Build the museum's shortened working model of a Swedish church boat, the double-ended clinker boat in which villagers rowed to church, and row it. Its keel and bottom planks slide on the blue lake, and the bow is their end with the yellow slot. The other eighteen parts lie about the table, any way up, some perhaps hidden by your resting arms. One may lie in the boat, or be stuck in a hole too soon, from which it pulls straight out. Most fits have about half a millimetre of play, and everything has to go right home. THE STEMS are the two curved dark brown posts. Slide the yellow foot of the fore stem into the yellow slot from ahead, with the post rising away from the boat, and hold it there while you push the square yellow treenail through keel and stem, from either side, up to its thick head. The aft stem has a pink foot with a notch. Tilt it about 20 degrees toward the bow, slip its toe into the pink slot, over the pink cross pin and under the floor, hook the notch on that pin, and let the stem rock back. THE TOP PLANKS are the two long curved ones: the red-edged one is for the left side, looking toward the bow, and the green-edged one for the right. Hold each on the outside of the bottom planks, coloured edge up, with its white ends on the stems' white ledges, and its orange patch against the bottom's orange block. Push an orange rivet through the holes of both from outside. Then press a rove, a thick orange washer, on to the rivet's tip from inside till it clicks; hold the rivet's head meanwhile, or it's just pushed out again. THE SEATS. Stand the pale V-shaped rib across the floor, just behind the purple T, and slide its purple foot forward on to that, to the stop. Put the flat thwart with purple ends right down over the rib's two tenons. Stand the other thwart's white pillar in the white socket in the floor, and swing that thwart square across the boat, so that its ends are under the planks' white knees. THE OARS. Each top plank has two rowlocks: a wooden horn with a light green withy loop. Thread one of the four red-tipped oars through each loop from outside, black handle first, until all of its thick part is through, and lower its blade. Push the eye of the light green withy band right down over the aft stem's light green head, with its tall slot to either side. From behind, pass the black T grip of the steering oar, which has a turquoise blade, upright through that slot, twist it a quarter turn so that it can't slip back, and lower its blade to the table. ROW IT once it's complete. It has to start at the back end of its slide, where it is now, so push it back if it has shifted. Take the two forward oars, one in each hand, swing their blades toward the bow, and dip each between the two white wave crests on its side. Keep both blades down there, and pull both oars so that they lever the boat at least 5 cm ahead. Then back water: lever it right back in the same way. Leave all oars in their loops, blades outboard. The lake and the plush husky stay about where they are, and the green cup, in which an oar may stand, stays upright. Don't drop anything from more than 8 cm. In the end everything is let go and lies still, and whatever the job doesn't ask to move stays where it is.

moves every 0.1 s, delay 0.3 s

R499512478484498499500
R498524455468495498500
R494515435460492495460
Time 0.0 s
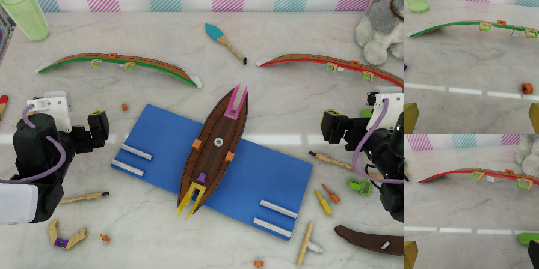C563 R578659344488543590599511509093 L431661345494546588600496508094

R489503426457489493460
R486501421456488491460
R485505417455487489472
R485515416454487487482
R489517419456488485500
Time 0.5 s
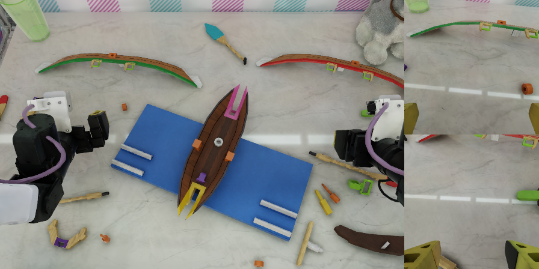C563 R576659330486568572599509511048 L431661345494546588600496508094

R490518429461488484500
R491520438464488483500
R494524452469489484500
R497523464475491486500
R501518477482495489500
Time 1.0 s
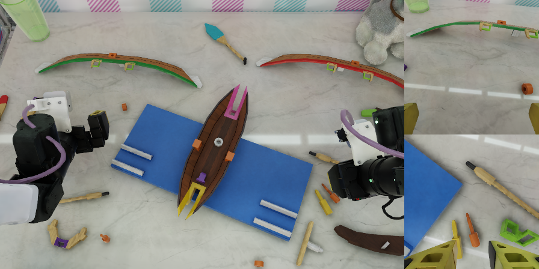C563 R566662306486594530596506527025 L431661345494546588600496508094

R503513485487496491500
R504505492492499494500
R504500494495500495500
R504496496497500496500
R504496496497500497500
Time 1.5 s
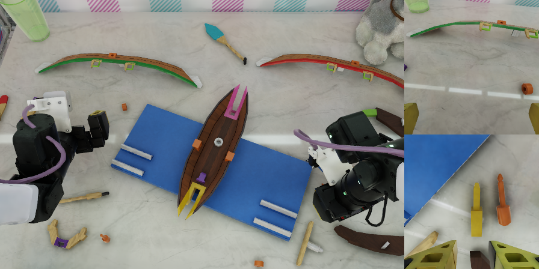C563 R563672296495600503593503538025 L431661345494546588600496508094

R504496496497500497500
R504496495497500497500
R504497495496500497500
R503499494496500497500
R502500495497500498500
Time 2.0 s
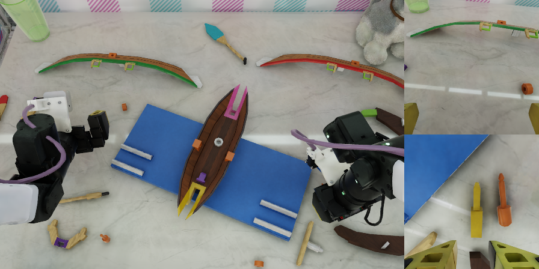C563 R563672296496600503592502538025 L431661345494546588600496508094

R501500496
hold
hold
hold
hold
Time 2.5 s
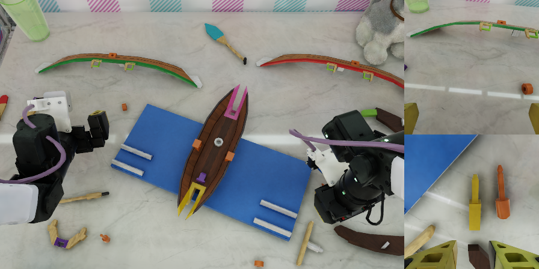C563 R564672295499600499592501538025 L431661345494546588600496508094

R499507504502501501500
R499512506504501501500
R499516508505501501500
R500518507504501500500
R501517503
R501516501501501500500
R501515497
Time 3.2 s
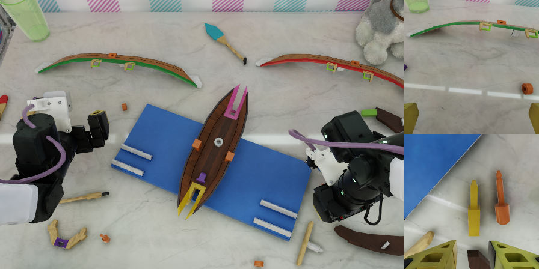C563 R564673296499600501593501538025 L431661345494546588600496508094

R502515496499500500500
R502514495
R501512496
R501510497
R501508498
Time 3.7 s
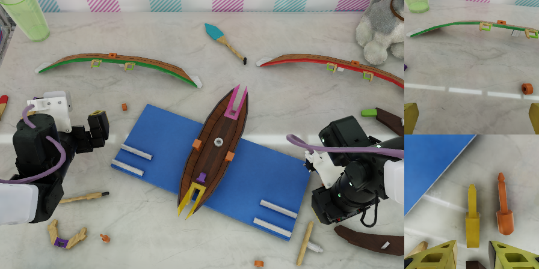C563 R564677296499600501593500537025 L431661345494546588600496508094

R501508498
R501508498
R501507497
R501506498
R500503500
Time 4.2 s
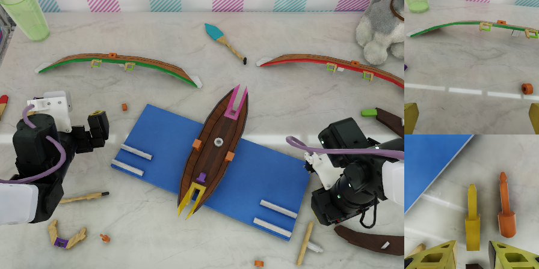C563 R564678296499600501593500537025 L431661345494546588600496508094

hold
hold
hold
hold
hold
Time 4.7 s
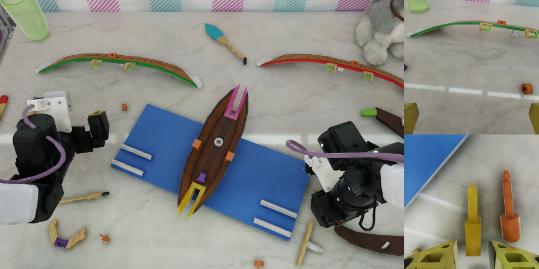C563 R564679295499600501593500537025 L431661345494546588600496508094

R500500499499500500474
R500500499499500500474
R500500499499500500491
R500500499499500500491
R500500499499500500491
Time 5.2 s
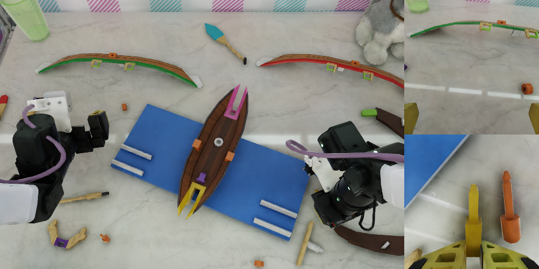C563 R564679295499600501593500537009 L431661345494546588600496508094

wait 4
R502489493496503499491
R504478488494506498491
R493466487495518498491
R480457491500529498491
R457458490505538499491
R441464485506543500491
R432475480505545500491
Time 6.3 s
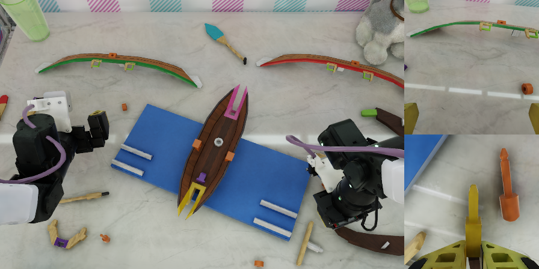C563 R564675292501600495595500530010 L431661345494546588600496508094

R430482480504546501491
R429492481503546501491
R428498481503545502491
R431505483503541503491
R432509487504537505491
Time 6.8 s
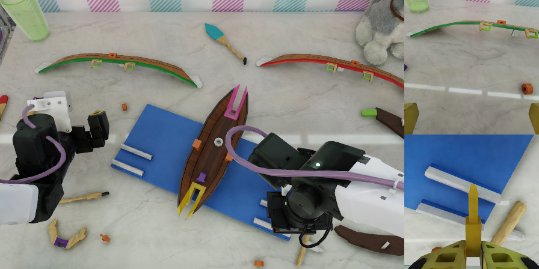C563 R537666285500600500600500494010 L431661345494546588600496508094

R448516495504529505491
R461520499504523505491
R480519502503514504491
R490516503503508502491
R494508502503504502491
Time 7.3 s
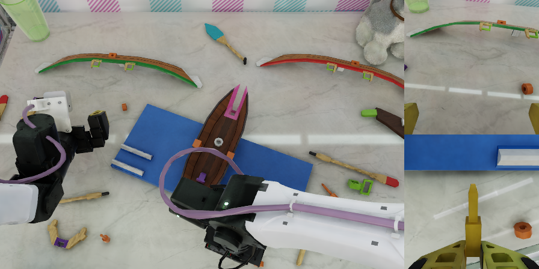C563 R514673277502600499591498459010 L431661345494546588600496508094

R498505501502502501491
R499502500
hold
hold
hold
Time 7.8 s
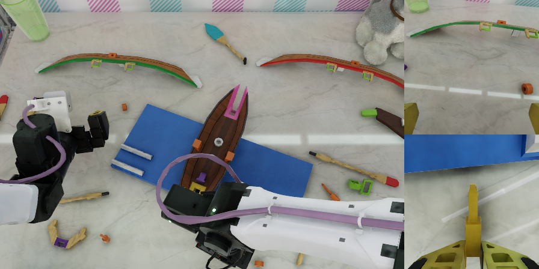C563 R510677277501600500588500452010 L431661345494546588600496508094

hold
hold
R500499502
R500499502
hold
